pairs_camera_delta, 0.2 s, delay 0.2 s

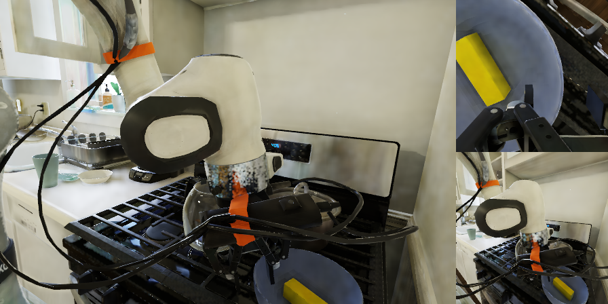R 43 209 400, 16 95 27, -98 19 -8, 52. Camera 390, 4 -97 -22

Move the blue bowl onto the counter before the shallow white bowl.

position x=+4 y=+25 z=+1 rotation rx=-2.0 ry=+0.2 rz=-0.2 grip=-44
